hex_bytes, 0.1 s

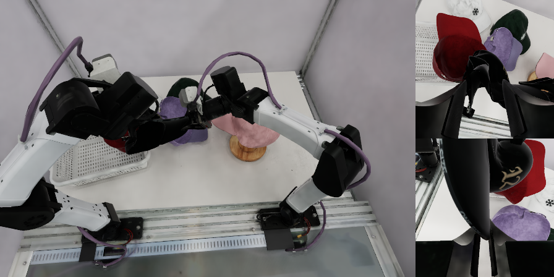R -79 574 426, -92 36 -16, -26 -25 93, 10. L -202 464 392, -19 52 83, 93 -16 32, 53. Camera 841, 0 84 55, 100 0 0

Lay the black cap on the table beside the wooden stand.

8098038027FC8047F1FFF8008008008008008005CC
